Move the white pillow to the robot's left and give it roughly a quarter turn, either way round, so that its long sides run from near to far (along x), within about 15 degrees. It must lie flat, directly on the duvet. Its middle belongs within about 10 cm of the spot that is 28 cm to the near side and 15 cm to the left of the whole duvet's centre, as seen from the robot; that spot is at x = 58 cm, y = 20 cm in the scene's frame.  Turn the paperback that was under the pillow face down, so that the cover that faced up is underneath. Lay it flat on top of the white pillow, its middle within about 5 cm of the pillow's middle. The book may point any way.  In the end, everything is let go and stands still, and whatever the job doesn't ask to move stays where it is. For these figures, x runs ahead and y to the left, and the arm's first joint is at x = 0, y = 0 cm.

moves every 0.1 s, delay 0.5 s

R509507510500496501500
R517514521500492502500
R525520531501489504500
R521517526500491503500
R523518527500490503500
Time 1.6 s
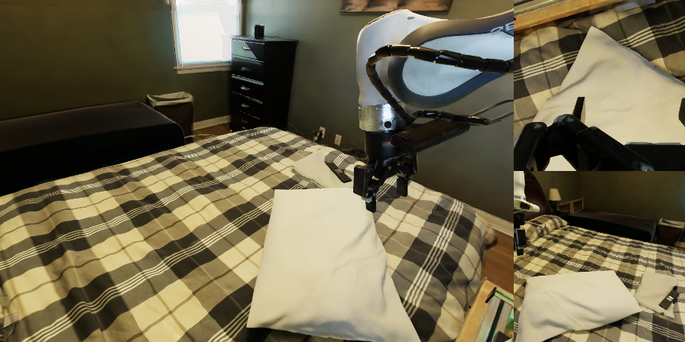C531 R572579357524596483411515456087e641478293

R523518529501488504500
R526521534501487504500
R521516526501490503500
R522517527501489503500
R523518529501488504500
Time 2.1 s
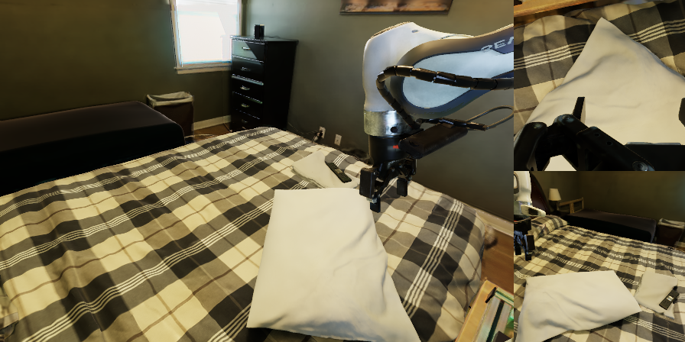C531 R578584364523596485415512449087e641478294

R526520533501486504500
R521516526501490503500
R522517527501490503500
R523518529501488504500
R526521534501486504500
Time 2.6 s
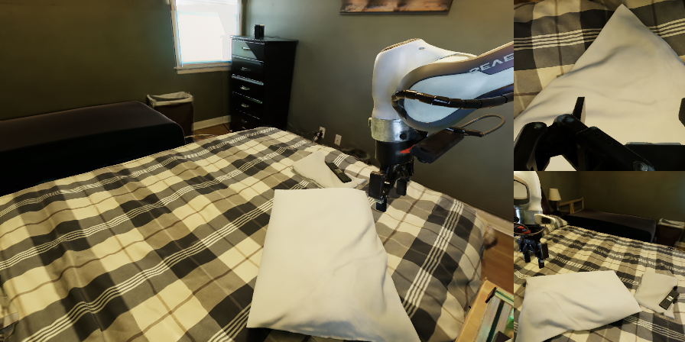C531 R586591374521597488423509437087e641478297

R522516527501490503500
R522517528501489503500
R523518530501488503500
R526521534501486504500
R521517526501490503500
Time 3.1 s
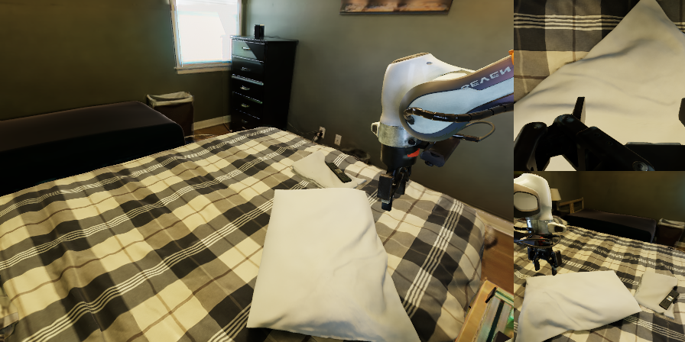C531 R594598384518598491431506427087e640478301

R522518527501489503500
R523519530501488503500
R526521534502486504500
R522516528501490502500
R523517530501489502500
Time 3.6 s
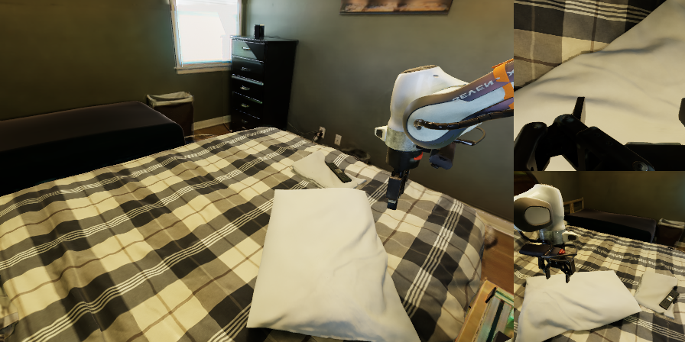C531 R603604394514599493441503419087e638477307

R523517533501488502500
R526519539502486503500
R520515532501490503500
R520518532501490503500
R520520534501490504500
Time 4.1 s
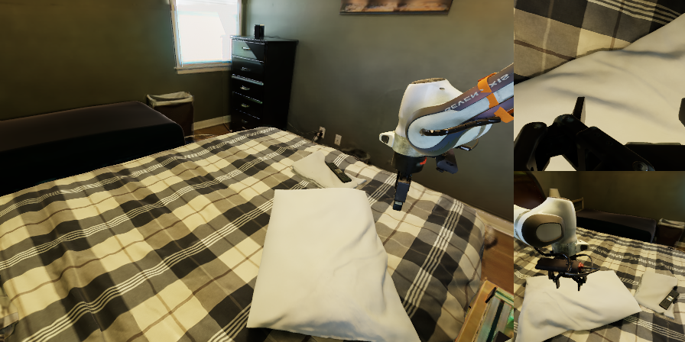C531 R611611402511599495451501413087e636478314

R522524537501488504500
R518519530501491503500
R519522531501491502500
R519524533501490503500
R521525535501490503500
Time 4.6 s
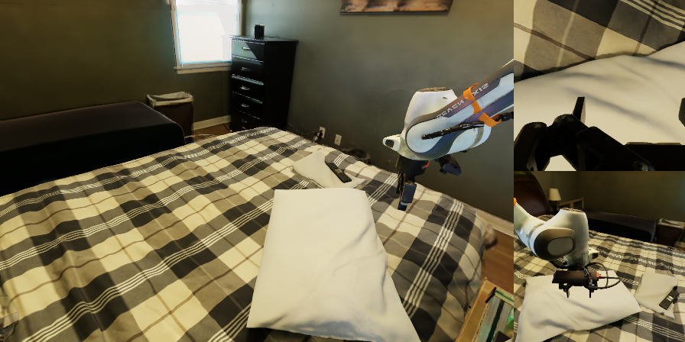C531 R619618411508600498464501407087e634480323

R519521531501492502500
R517520529501493502500
R512518526501493502500
R509515524501493502500
R508513521501494502500
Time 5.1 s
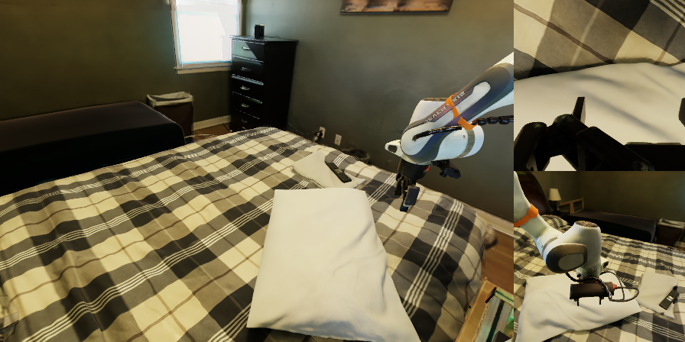C531 R626626420504600499475500403087e631483334

R506511519501495502500
R505509517502496502500
R504507516502497502500
R503507515502497502500
R503506515501497502500
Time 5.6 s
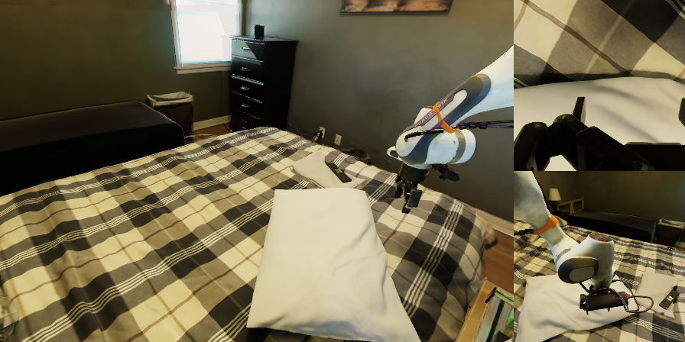C531 R632633427503600498482499402087e630487343

R504506515501497502500
R503504513502497502500
R501503511502498502500
R499501509
R498500508
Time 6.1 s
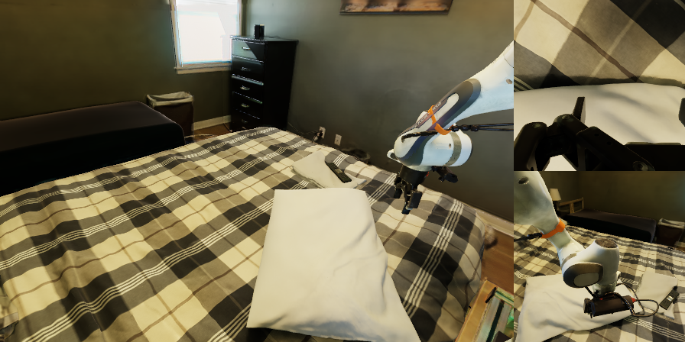C531 R634636429502600498486499401087e630490347

R498499508
R499499508
R500499507
R501500505
R500501502
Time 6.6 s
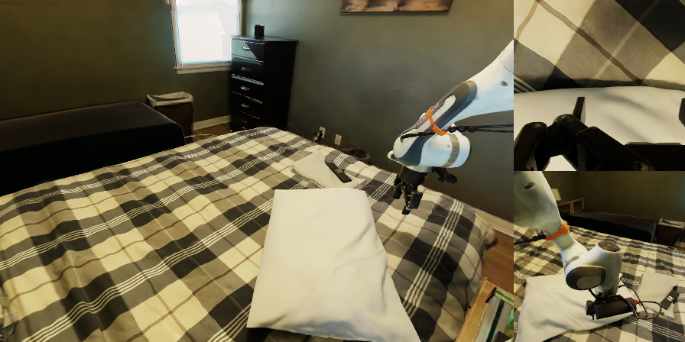C531 R635637431501600498487499401087e630491349

hold
hold
hold
hold
hold
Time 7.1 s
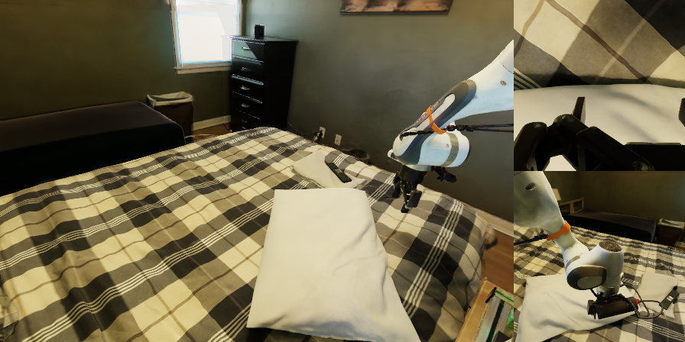C531 R635637433500600500488500401087e630491349

R501514498
R502529497
R503537495
R504545494
R504548494
R504543495
R502544498
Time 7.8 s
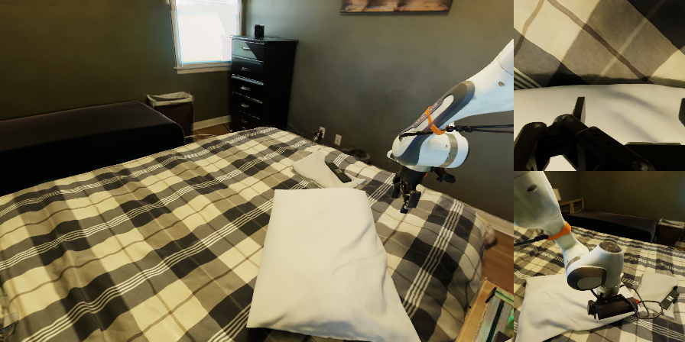C531 R634638433499600500488500401087e630492350

R501545500
R500535502
R499536502
R498537503
R491531504
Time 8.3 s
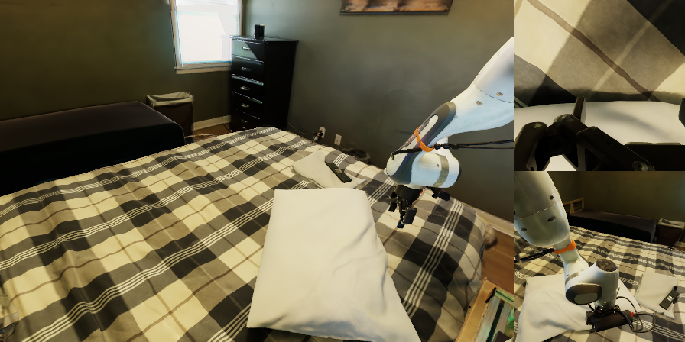C531 R636655430500600500488500401087e630500360

R486525505
R478515509500498500500
R472507512500496500500
R465501516500494499500
R459499518500491499500
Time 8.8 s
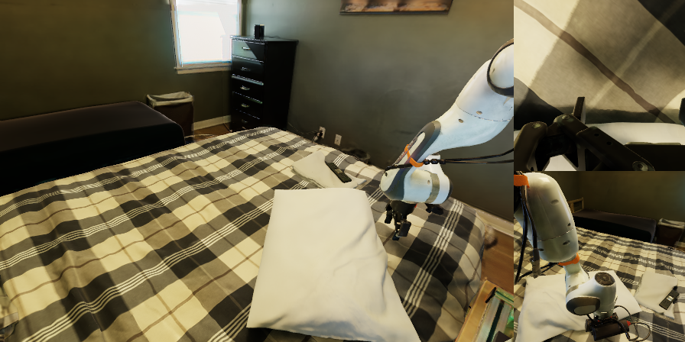C531 R635669429500600500488500401087e629509368

R468500513499493498500
R465500512498492498500
R462501512497491498500
R464501511497491498500
R459501511498491498500
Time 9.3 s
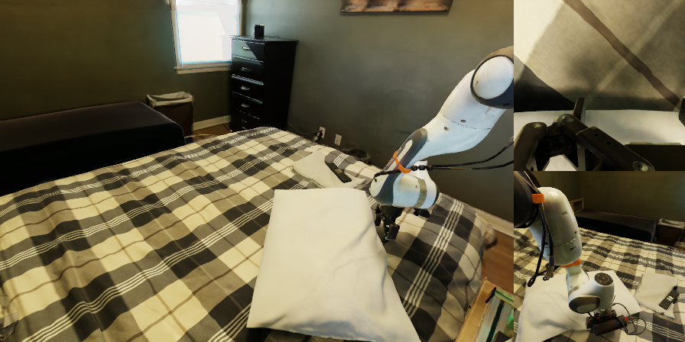C531 R625673434498600501494501400087e626514372

R456502511498490498500
R460502509498491498500
R456502508498490498500
R454502507498490497500
R459502506498491497500
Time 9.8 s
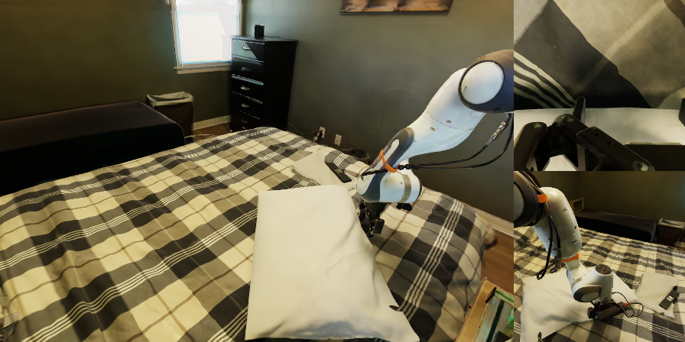C531 R613672439498600502505502400087e621516372

R455501505498491498500
R453501505498490498500
R458501504498491498500
R456501503498490497500
R453501502498489497500
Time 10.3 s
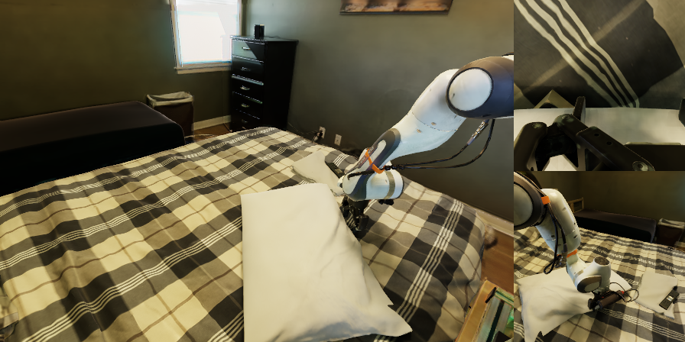C531 R598673443498600501518502402087e615519372

R457501501499490497500
R454501500499490497500
R453502498499490497500
R458502498499491497500
R456502496499490497500
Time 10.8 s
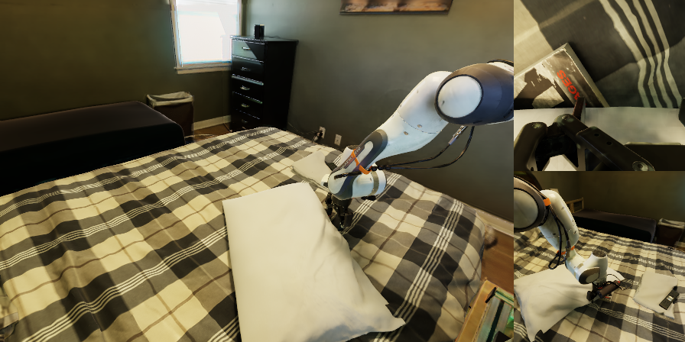C531 R585672445497600501528502404087e610522372

R454502495499489497500
R460502494499490496500
R458502493499490496500
R456502491499489496500
R461502491499490497500
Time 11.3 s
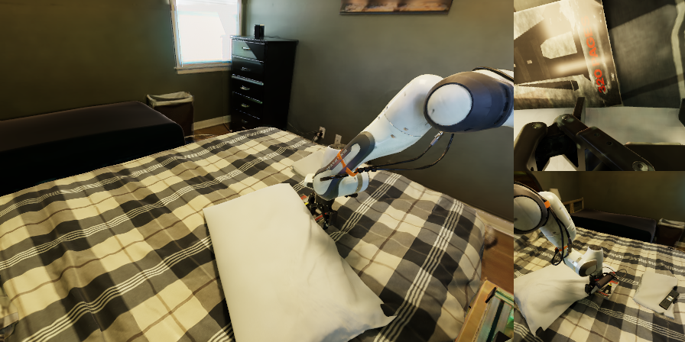C531 R567672446497600501541502409087e604526371

R461502490499490497500
R465502490499491497500
R469502491499491496500
R473502491500492496500
R482501493500494496500
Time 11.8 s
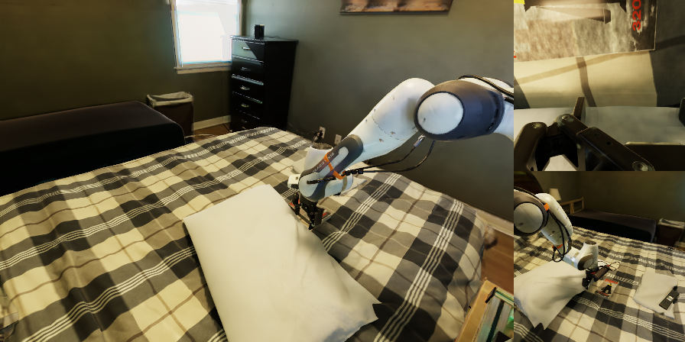C531 R553672444497600501551502414087e599529370

R485501493500494497500
R488501493500495497500
R488501493500495497500
R488501492500495497500
R487501492500495497500
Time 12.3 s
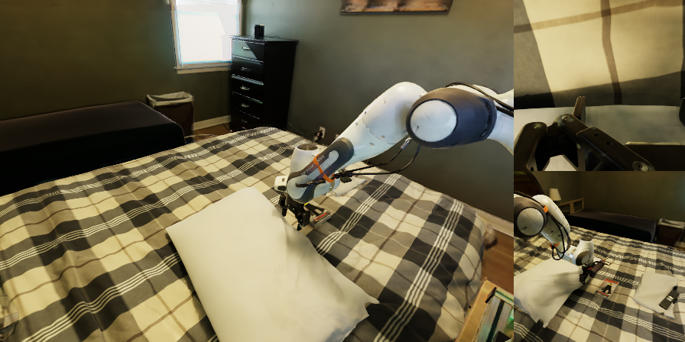C531 R541672442497600501559503419087e595532369

R487502491500495497500
R487502491500495497500
R489503492500495496500
R492503492499496496500
R495504493499496496500
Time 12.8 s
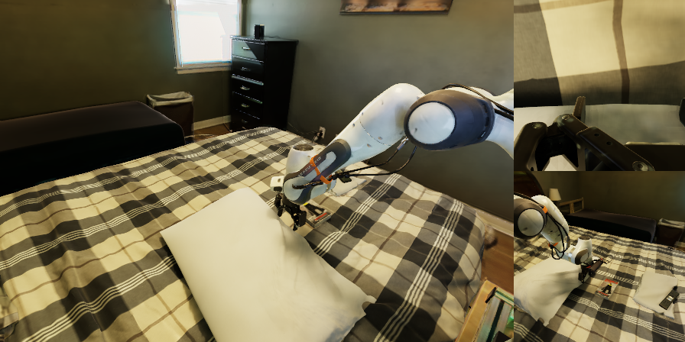C531 R537672441496600502562504421087e594533369

R497504493499497496500
R497504493499497497500
R497504493499497497500
R497504493499498497500
R498504494
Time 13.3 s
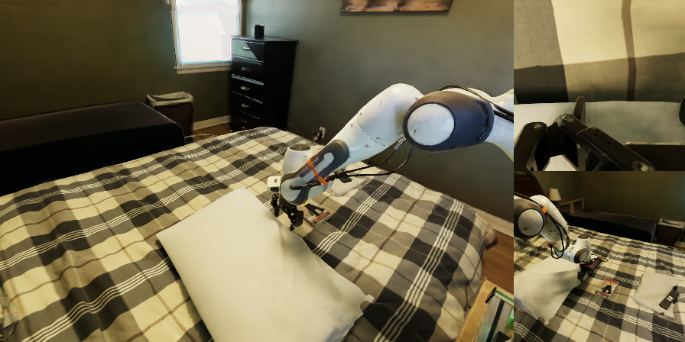C531 R534672441496600502563504423087e593533368

R499504494
R500504495
R501504495
R501504495
R501504495
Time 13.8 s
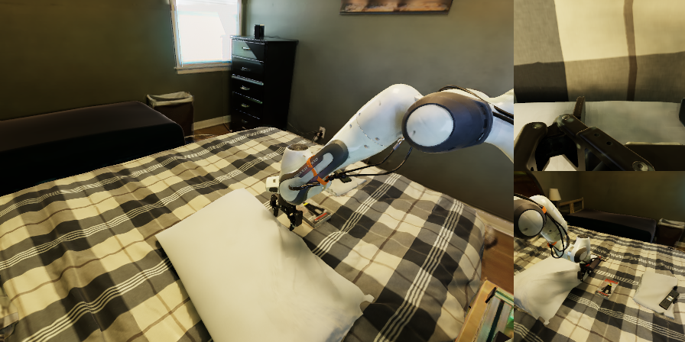C531 R534672440497600502565503424087e593533368

R509487502
R517470509
R523460514500505499500
R528452520500509499500
R530456520500517499500
R531463517499524499500
R529471513499529500493
R527475512499530500493
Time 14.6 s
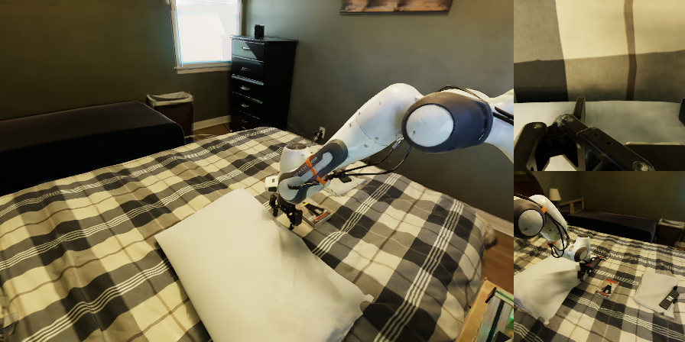C531 R534669441498600501565502424087e593532368

R526477512499531500492
R526476512500532500500
R525475514500532499495
R525474514500532499500
R524474515500532499495
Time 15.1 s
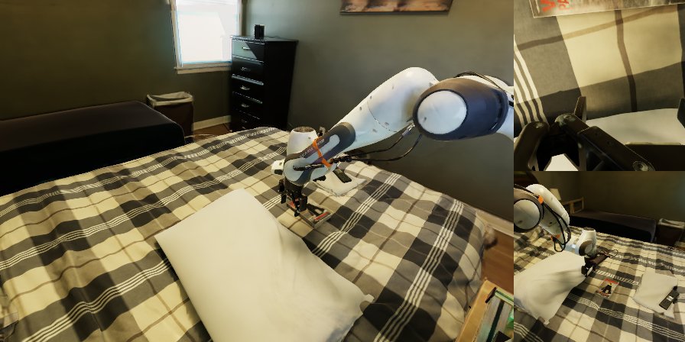C531 R541659449499600501545502411080e596527368

R523474515500532500500
R522474515500532500495
R522475515500532500500
R522475516500532499495
R522475516500532499500
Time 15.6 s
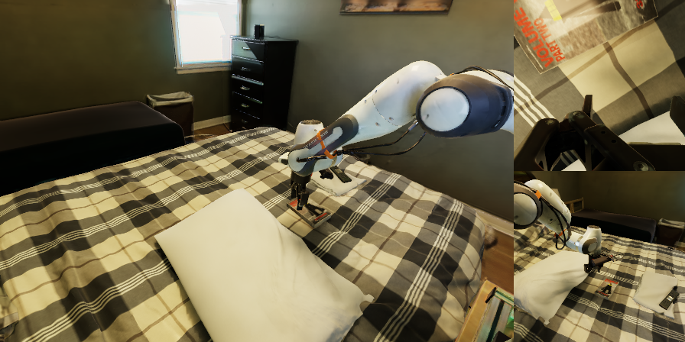C531 R548654454499600501510501401074e598525367

R522475516500532499495
R522475516500532500500
R523475516500532500495
R523475516500532500500
R523474516500532500495
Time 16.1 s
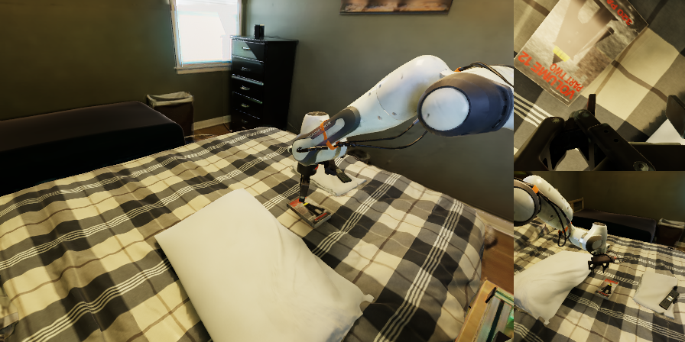C531 R553649459499600500478500403067e598524367

R522474516500532500500
R522475516500532500495
R522475516500532500500
R518480511500524500500
R513485507500516500500
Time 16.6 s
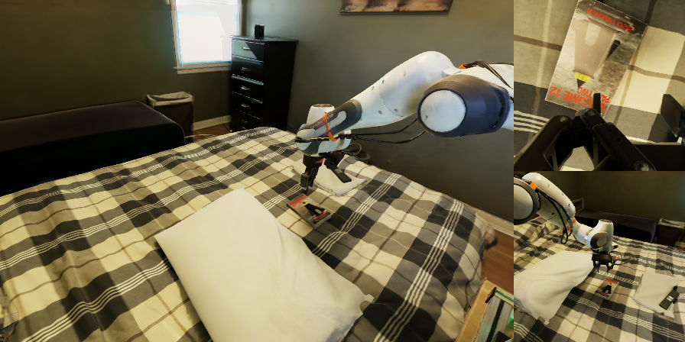C531 R559643466500600500442500419059e599523367

R509489503500510500500
R508491502500507500500
R508492502500505499500
R508491502500505499500
R507492502500504500500
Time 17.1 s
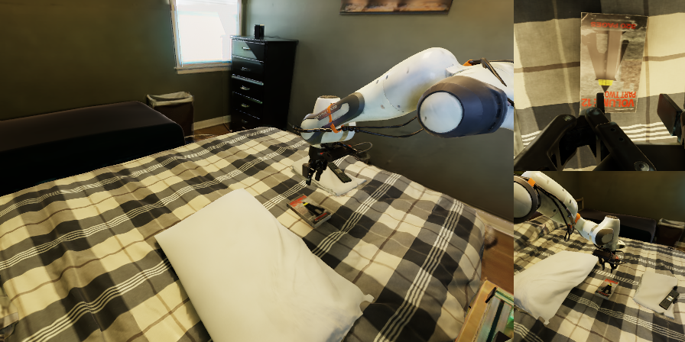C531 R564638470500600500420499440054e600523368

R505494501
R503496499
R501497498
R500499497
R500500497
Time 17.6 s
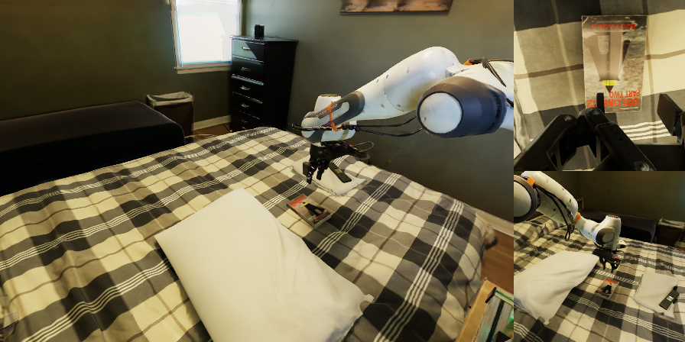C531 R565637471500600499418500443054e600523368

R501501498
R501501498
R501501498
hold
hold
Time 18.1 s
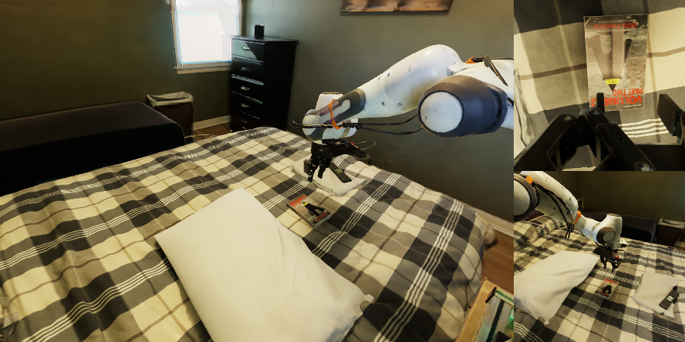C531 R566636471500600499417499445054e600522368

hold
hold
hold
hold
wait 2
R492510510505499503500
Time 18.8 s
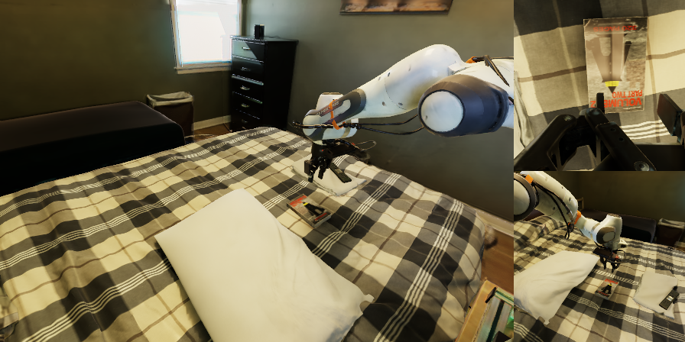C531 R566636471500600499417499445054e600522367

R485520520508499505500
R480529527511498507500
R484528524509498506500
R485532528509498507500
R483533533510498508500
R480535539512498509500
R484529534509498507500
R483531535510498508500
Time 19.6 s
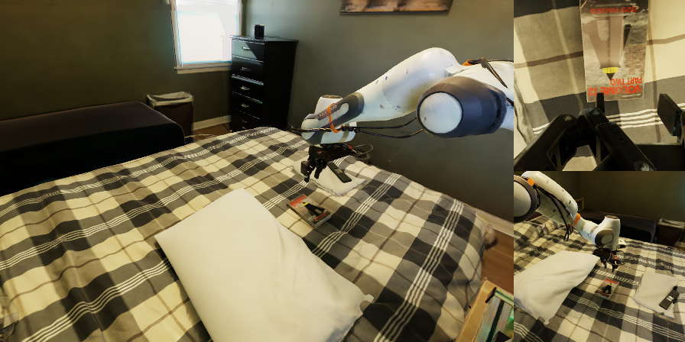C531 R561640475495600507417500444054e599525368

R480532538511498509500
R477535542513497510500
R482529536510498507500
R483533536510498507500
R482536537511498508500
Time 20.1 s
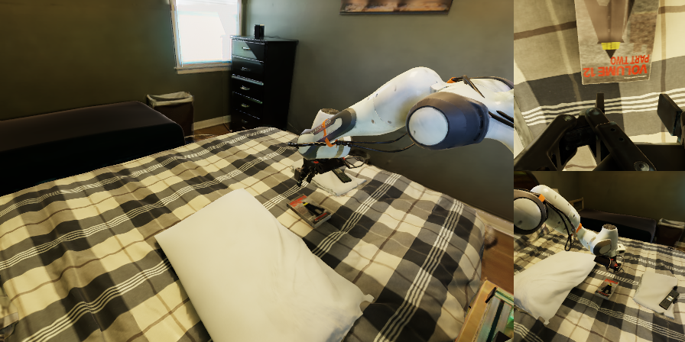C531 R556649482487597518417500444054e599533372

R482534535510498508500
R488540529508498506500
R493543523506499505500
R497544518504499503500
R500545514503499503500
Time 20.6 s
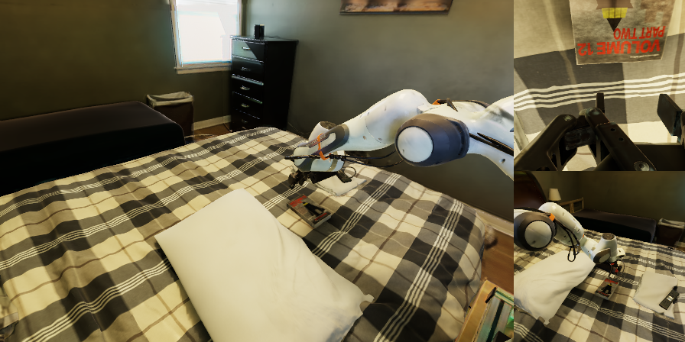C531 R549658490479593529418500442054e599546375

R504534508502499501500
R507523502500499500500
R509511493498495498500
R510504485496491497500
R514503473494486495500
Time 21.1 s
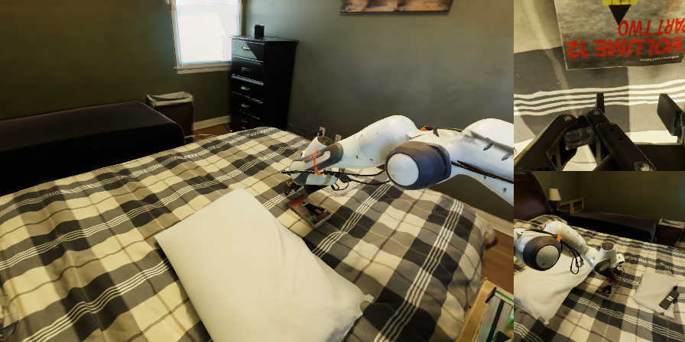C531 R547671494476591533419500442054e600559377

R517501463491483493500
R523501454491481492500
R528502447490480492500
R528503451491483493500
R532502451493483495500
